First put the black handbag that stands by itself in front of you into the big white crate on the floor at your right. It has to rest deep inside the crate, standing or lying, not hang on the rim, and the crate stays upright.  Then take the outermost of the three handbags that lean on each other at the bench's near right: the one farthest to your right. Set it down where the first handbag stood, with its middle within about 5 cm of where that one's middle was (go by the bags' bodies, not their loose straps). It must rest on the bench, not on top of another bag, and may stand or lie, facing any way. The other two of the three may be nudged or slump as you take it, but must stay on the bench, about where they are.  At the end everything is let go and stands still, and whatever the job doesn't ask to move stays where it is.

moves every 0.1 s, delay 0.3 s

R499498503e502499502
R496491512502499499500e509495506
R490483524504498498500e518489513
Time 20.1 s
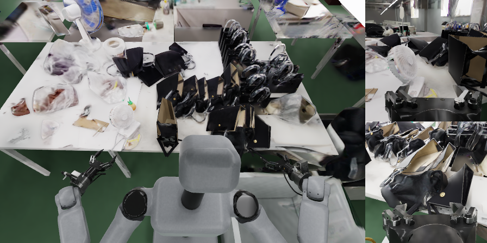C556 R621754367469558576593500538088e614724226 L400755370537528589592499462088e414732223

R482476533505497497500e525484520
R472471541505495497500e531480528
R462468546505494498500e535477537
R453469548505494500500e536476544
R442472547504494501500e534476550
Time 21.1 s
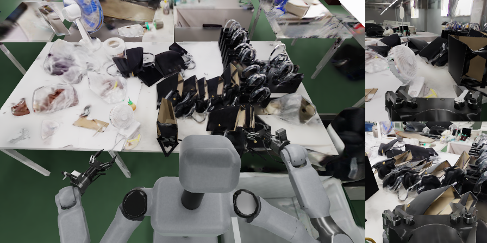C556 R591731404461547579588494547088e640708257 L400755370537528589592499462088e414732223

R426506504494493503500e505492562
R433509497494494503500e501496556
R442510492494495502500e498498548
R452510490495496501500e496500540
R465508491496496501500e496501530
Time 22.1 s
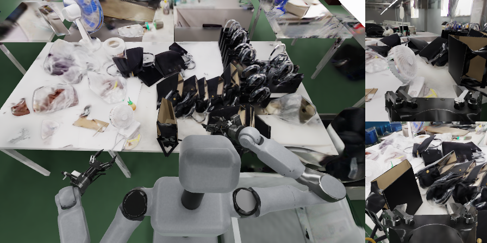C556 R535733411444552565579510560088e647702304 L400755370537528589592499462088e414732223

hold
R498499502e499500504
R492496509500502501500e497499516
R483492519499504503500e492498532
R474489527498505504500e486496546
R468489532496506504500e479492556
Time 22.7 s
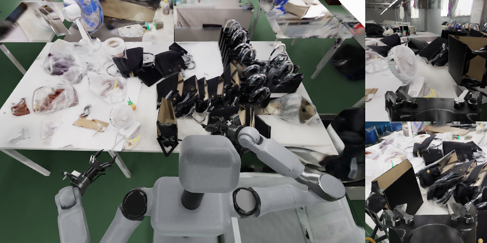C556 R534733412444552565579510560088e646702307 L400755370537528589592499462088e414732223

R462492533494507502500e471488563
R457495531493508500500e462483566
R454499525492508498500e454478565
R455505517491509494500e447474560
R458509509491509491500e441471554
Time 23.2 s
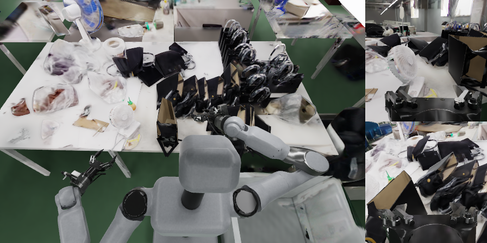C556 R519730425449554566585519550088e637698332 L400755370537528589592499462088e414732223

R461510500492509489500e438470545
R469511494493509487500e439471536
R475510489493507486500e443473526
R483508489495506488500e452477518
R489505491497505491500e463483511
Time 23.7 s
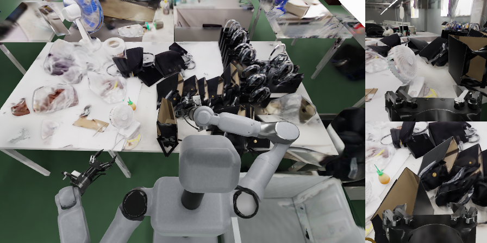C556 R498735429468571562593513533088e611685361 L400755370537528589592499462088e414732223

R495503494498504494500e477490506
R498500500500502498500e490495502
R500498503
R501499502
R501498501
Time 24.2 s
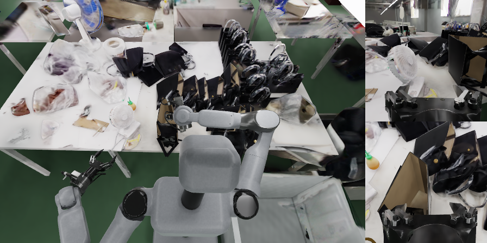C556 R491739424485580558597500525088e592677369 L400755370537528589592499462088e414732223

R501499501
hold
hold
hold
hold
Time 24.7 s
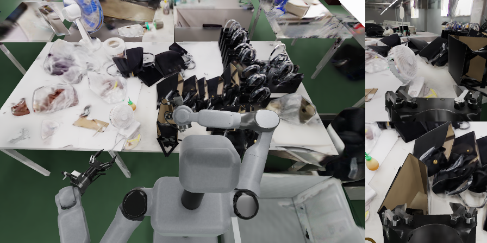C556 R491739424485580558597500524088e591677369 L400755370537528589592499462088e414732223

R496513511e495506504
R491538529e488519510
R491550532e485525512
R498533517e491516507
R499508504
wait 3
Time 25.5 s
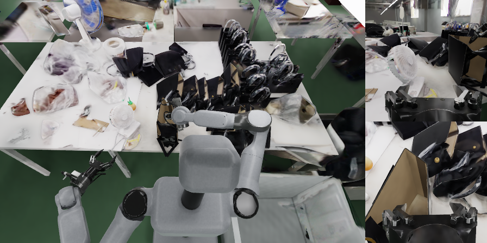C556 R488752434485580559597500524088e588683372 L400755370537528589592499462088e414732223

R499500500500499499460
R499500500500499499460
R500500500500500500460
R500500500500500500460
R500500500500500500460
R500500500500500500465
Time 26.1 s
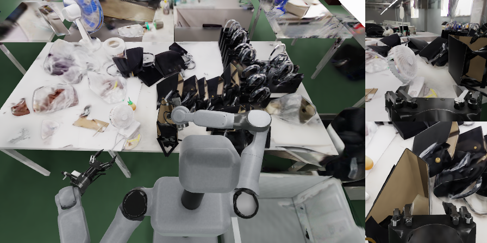C556 R488752434485580558597500525054e587683372 L400755370537528589592499462088e414732223

R500500500500500500481
R500500500500500500495
hold
hold
hold
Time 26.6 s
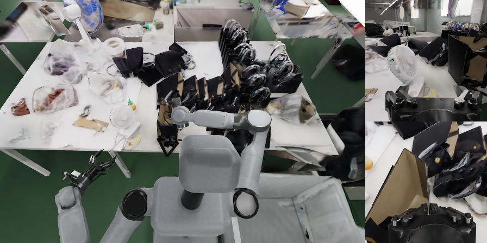C556 R488752434485580558597500525005e588683372 L400755370537528589592499462088e414732223

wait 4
R500496498499499501497e505501499
R502485491499498505497e517504496
R506468483499497510497e534509490
R511451476500495514497e548513483
R519438471503494516497e557516476
R528428467506494516497e562518467
R536425462510494515497e562519460
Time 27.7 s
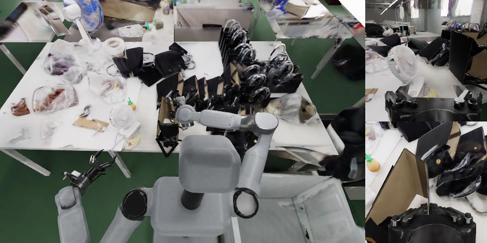C556 R490744429477579557596508528004e597685369 L400755370537528589592499462088e414732223

R543427460514495512497e559519454
R547437459516496508497e553517450
R544448460517498504497e544515450
R538462464516499502497e535512455
R528475471513500500497e525509464
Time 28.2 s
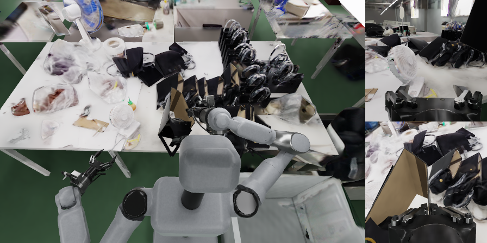C556 R508709412455561565589524539004e625694350 L400755370537528589592499462088e414732223

R517487483508500499497e514505478
R506495493503500499497e505501492
R502498499
R501498500
R501497500
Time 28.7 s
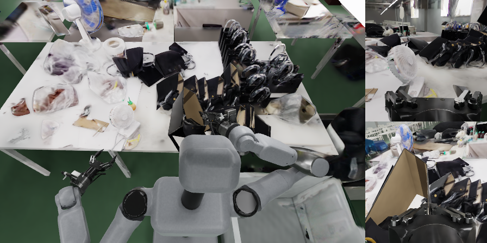C556 R522695398453546576588516544004e638698332 L400755370537528589592499462088e414732223

R501497501
R501497501
R501498501
R501498501
hold
